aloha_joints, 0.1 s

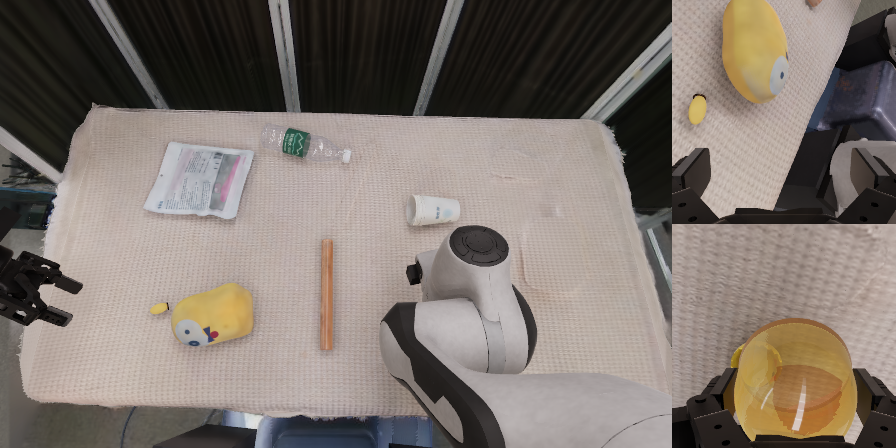R joints -5 -5 16 -159 0 140 -52, 315 -197 89, -24 -7 -97, 30 -95 -1, 67. L joints 18 5 26 -130 -20 91 56, 299 429 202, -24 -68 -69, -63 -43 64, 85. Camera 231 -13 855, 36 3 -93, 9 -100 1
[0.322, 0.090, 0.452, -2.273, -0.357, 1.590, 0.969, 1.00, -0.083, -0.094, 0.272, -2.775, -0.003, 2.438, -0.901, 0.78]

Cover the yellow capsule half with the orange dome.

[0.322, 0.090, 0.452, -2.273, -0.357, 1.590, 0.969, 1.00, -0.066, -0.131, 0.282, -2.808, 0.027, 2.438, -0.896, 0.31]
